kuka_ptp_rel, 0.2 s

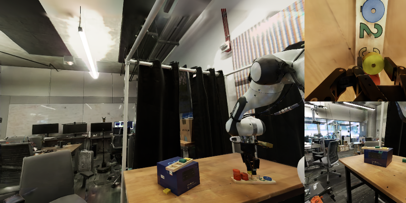R joints -33 11 -5 -125 2 136 -98, 437 -338 57, -1 0 -100, -86 51 0, 36. Camera -57 508 389, 90 -40 15, -40 -92 -5

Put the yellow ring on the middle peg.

PTP_REL {A1 0.01, A2 0.04, A3 0.01, A4 -0.15, A5 0.00, A6 0.20, A7 0.01}
GRIP(0.5)
